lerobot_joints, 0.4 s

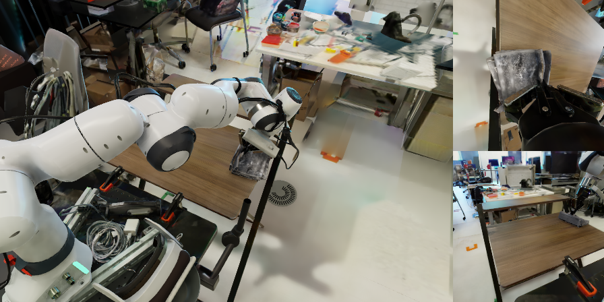R joints -30 75 14 -48 9 108 -38, 693 -188 68, -8 44 -89, -16 88 45, 9. Camera -90 -563 946, 60 35 -71, 50 -87 -1
{"j1.pos": -29.7, "j2.pos": 75.4, "j3.pos": 14.1, "j4.pos": -48.1, "j5.pos": 8.9, "j6.pos": 107.8, "j7.pos": -38.3, "grip.pos": 10}

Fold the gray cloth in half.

{"j1.pos": -29.6, "j2.pos": 74.3, "j3.pos": 14.0, "j4.pos": -50.0, "j5.pos": 8.8, "j6.pos": 108.7, "j7.pos": -38.0, "grip.pos": 0}
